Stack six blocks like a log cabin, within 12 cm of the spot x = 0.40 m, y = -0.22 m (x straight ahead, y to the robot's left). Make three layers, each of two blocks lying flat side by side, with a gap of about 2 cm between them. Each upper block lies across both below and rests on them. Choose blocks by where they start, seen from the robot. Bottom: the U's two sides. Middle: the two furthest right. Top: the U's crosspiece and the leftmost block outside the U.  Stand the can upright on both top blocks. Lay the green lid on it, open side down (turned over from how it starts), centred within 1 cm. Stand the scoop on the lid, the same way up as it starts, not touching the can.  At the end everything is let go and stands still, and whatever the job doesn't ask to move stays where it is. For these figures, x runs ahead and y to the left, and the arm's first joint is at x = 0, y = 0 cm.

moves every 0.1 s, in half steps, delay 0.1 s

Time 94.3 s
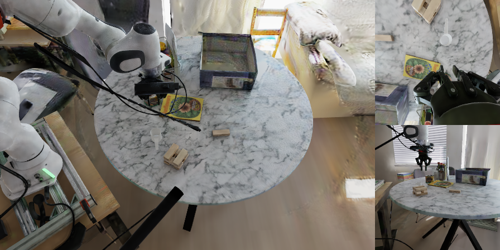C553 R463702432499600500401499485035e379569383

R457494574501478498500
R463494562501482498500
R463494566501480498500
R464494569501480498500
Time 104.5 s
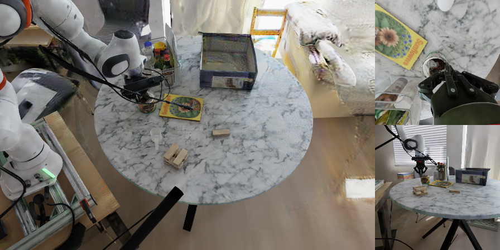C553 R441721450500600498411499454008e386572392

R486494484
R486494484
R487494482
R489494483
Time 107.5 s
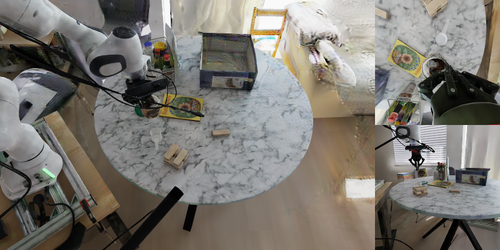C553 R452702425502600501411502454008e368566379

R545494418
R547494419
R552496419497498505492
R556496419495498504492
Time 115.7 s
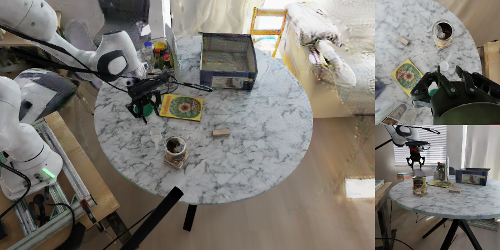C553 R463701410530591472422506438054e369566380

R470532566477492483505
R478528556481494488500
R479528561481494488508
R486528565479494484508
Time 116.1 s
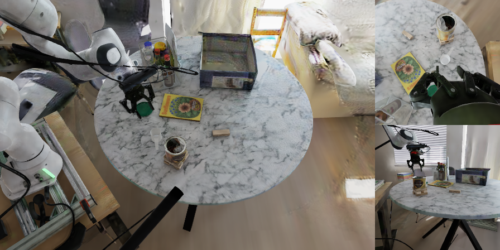C553 R456705419539586466426507433061e370567383

R483532577475492483505
R488528566480496487500
R485532571480494487507
R487534572479494484507
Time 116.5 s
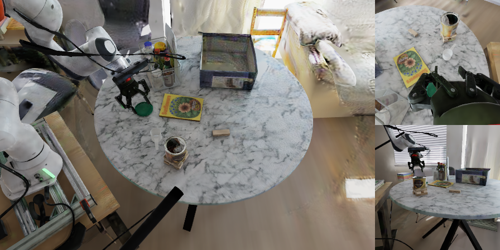C553 R452707428548578460431506428069e375569388

R481538580475492483505
R484534569481496488500
R482538574480496487507
R483538575478494486507
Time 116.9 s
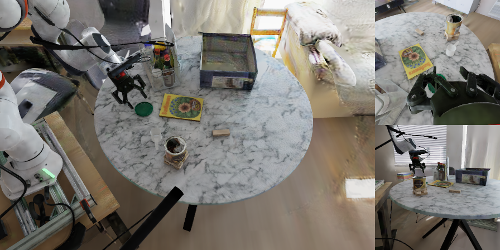C553 R447710437557569456435505424075e381572396

R477542583475492483507
R480540569480496487500
R482556565480496487505
R489566555481498488505
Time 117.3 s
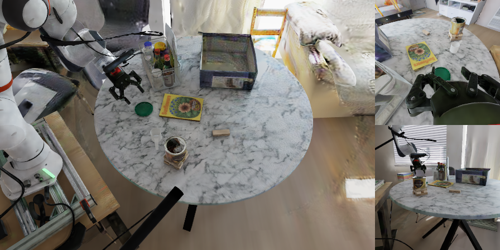C553 R443714447565559453440504420083e387579406

R492570550481498488500
R497560537486500493500
R505560521488502496500
R511554508490504497500
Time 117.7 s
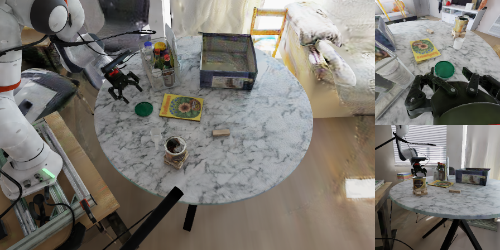C553 R440721454570553452443502418088e392587415

R515550501492504498500
R513544500492504498500
R511538501492504498500
R509534500494504499500
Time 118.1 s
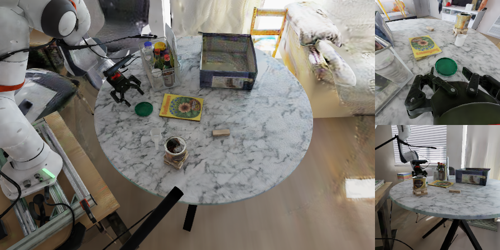C553 R441726454570552451443501418088e395592419

R509532500495504497500
R510530498495504497500
R511528497495504497500
R511526497494504499500
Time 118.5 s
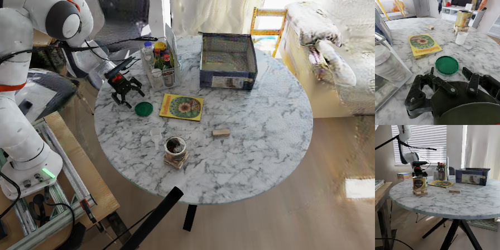C553 R441729454570552451442501418088e397594421

R508522497494502499500
R507518499494502499500
R505516498494502499500
R505514498494504499500
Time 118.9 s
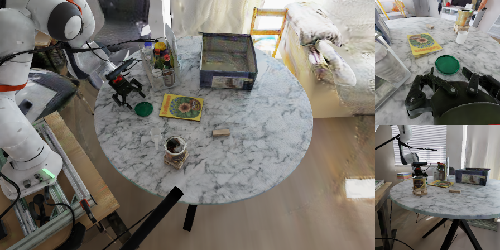C553 R442731454570552451442501418088e397595421

R505512498494504499500
R505512498495504497500
R503512499
R501510498
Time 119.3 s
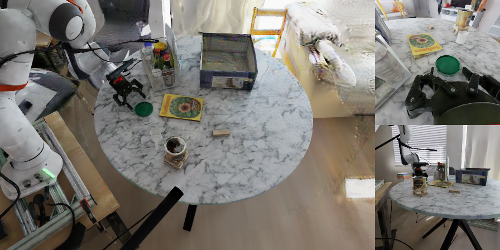C553 R443732454570550450442500419088e398596422

R500506500
hold
hold
R499494497
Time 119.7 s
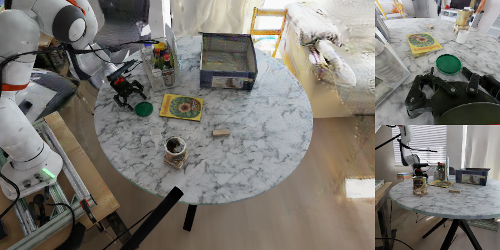C553 R443733454570549449441500419088e398598424

R497496496
R497496496
R497496496
R497496496
R499494497
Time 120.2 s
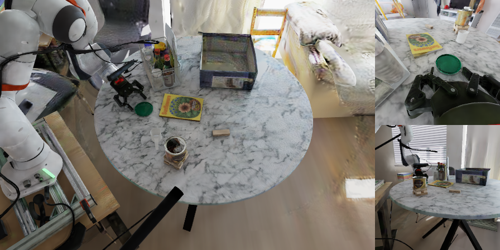C553 R443733454570549448441500419088e398598424

R498494499
R498494499
R498496499
hold
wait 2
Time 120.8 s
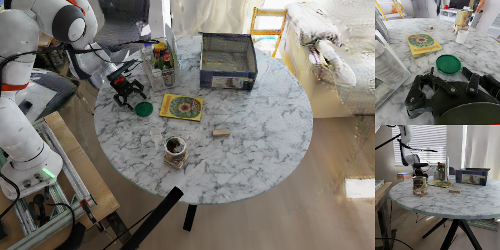C553 R443733454570549448440500420088e398598423

hold
hold
hold
hold
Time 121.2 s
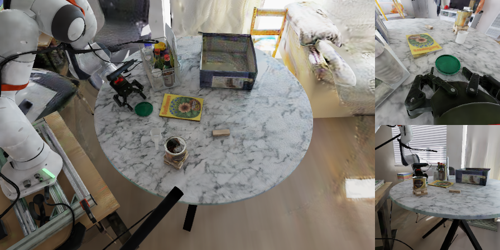C553 R443732453570549448441500419088e398598423

hold
R507504495501502503500
R515508490501504503500
R520510483501506503500
R525510479501508503500
R520510483501506503500
R516510486503506504500
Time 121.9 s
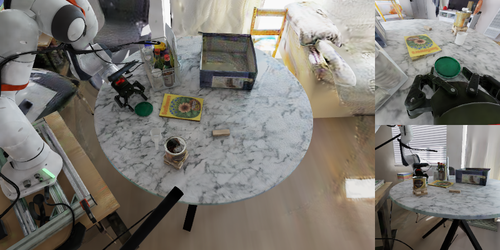C553 R445732451569548446439499421088e398598423

R515510490503506504500
R514510491503504504500
R514510491503504504500
R515510490503506504500
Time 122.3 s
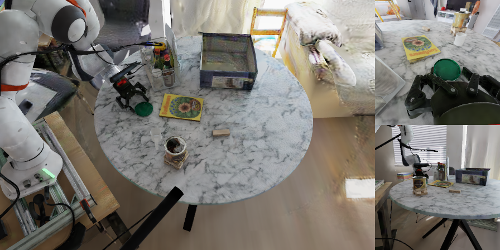C553 R446732449568548445437499422088e399598422

R514510491503504504500
R513512493503504504500
R511512497504504505500
R507510499504502505500
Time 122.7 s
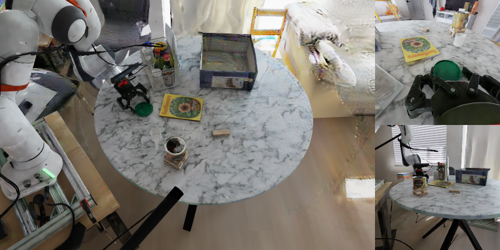C553 R447732448567548444436499423088e400598422

R506510501
R506510501
R506510501
R504508500
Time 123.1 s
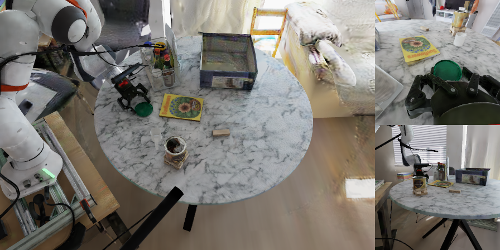C553 R448733448567549444436500423088e400598422

R504506500
R504502502
hold
hold
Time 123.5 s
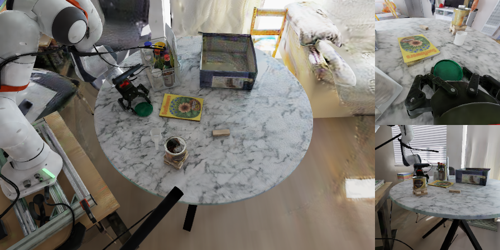C553 R448734447566550444435500424088e401598421

hold
R501500503498500499489
R501500503498500499489
R501500503498500499491
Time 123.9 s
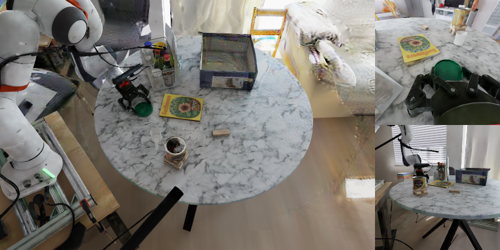C553 R448734448566551444435500424083e401598421

R499500502498500499494
R499502502498500499494
R500502500498500499494
R500502500
R500502500
R500502500
R500502500
R503478495504502502490
R506454489512504504490
R519436481524508510490
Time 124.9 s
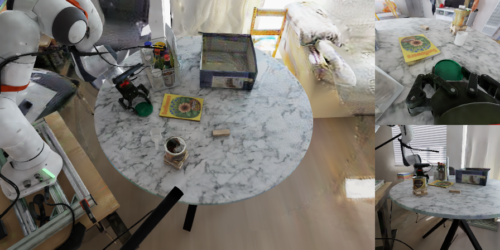C553 R448733448566550444435500424082e400597420

R529424470537510519490
R537418459546512524490
R540414449550512526490
R542420445551512524490
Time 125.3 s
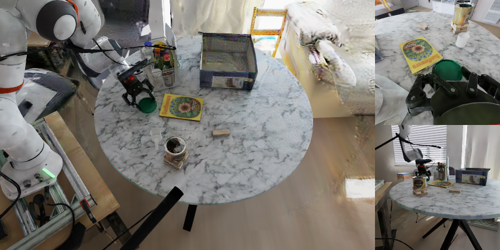C553 R455726447558564450431506428082e398588411

R542426445550510521490
R547438445548510521490
R553450446545510521490
R542462454535508516490
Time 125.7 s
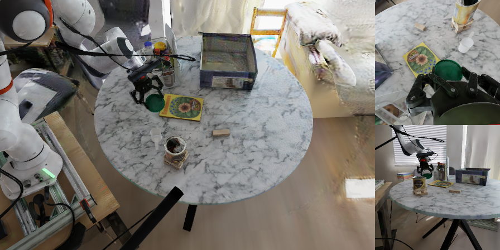C553 R465716442546581464425515436082e393577396

R549474458533506515490
R553482464531506514490
R560486463533506515490
R572488461533508515490
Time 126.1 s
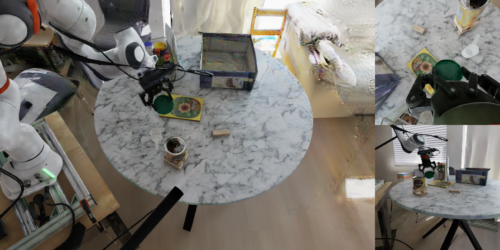C553 R474713436538589476421518442082e392574388

R582488464534508513490
R586492468532506512490
R567498481525504508490
R567502483527504509490
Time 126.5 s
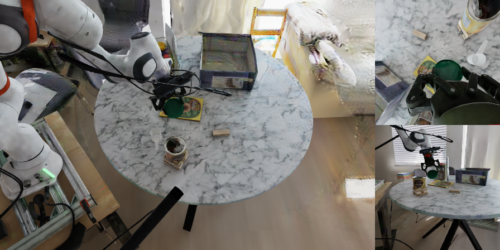C553 R486711429530594488417520448082e396575384

R570504487528504510490
R583502484532506512490
R571500485525504508490
R576500483528504508490
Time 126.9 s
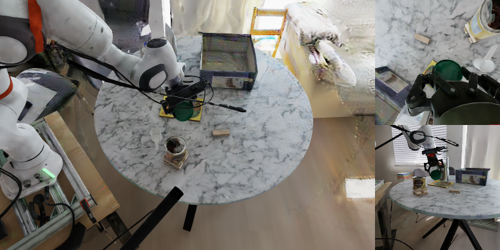C553 R496711425524597498414520454082e401578379

R578500484529506509490
R589498481532506512490
R572500483525506508490
R573502477526506511490
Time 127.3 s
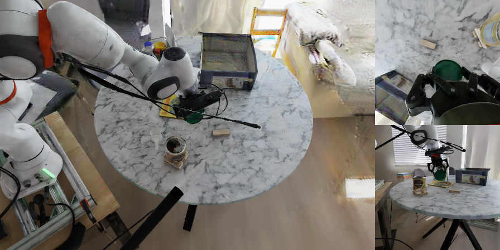C553 R507710422520598510411522459082e408582373

R574504475531508514490
R572502474533506515490
R575504460538508518490
R576508449542510520490
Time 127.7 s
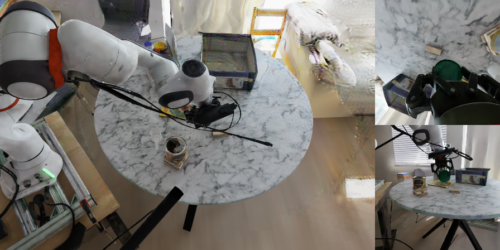C553 R516711417514597522408521466082e415588365

R558508463536508514490
R554510458537510515490
R546514456543510518490
R539516448548512521490
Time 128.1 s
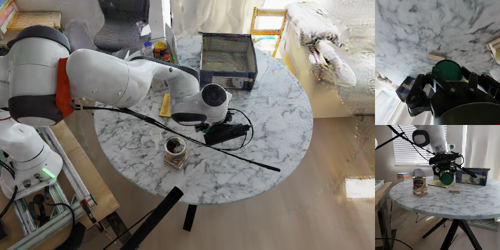C553 R524713409507593537405518474082e420597354

R536518435552512521490
R529522427552514521490
R521522425555514520490
R511524427555514520490
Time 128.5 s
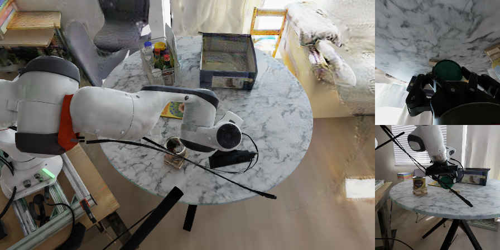C553 R527717399500582557402511484082e424608342

R507524427555514520490
R503522429552514518490
R501520433550514517490
R504516453536510510490
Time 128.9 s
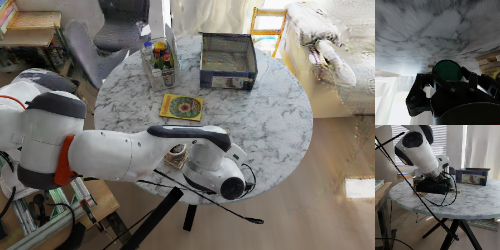C553 R526723387496566575400502492082e424621330

R509514471522506505490
R512512481513502500490
R513512484
R511520479
